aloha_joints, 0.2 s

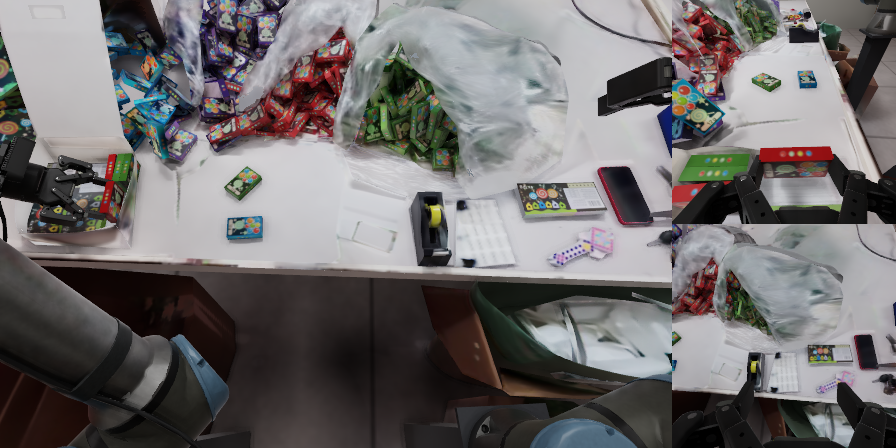R joints -73 -55 -110 -79 83 15, 378 -368 432, 47 -1 -88, -1 -100 1, 88. L joints -41 -122 -98 -94 56 151, 501 448 63, 2 -82 -58, -100 -2 -1, 74. Camera 75 5 747, 46 -4 -89, -5 -100 2
[-0.723, -2.127, -1.718, -1.642, 0.981, 2.636, 0.84, -1.279, -0.967, -1.926, -1.374, 1.444, 0.265, 1.00]

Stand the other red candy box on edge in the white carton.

[-0.730, -2.143, -1.737, -1.600, 0.975, 2.630, 0.85, -1.279, -0.967, -1.926, -1.374, 1.444, 0.265, 1.00]
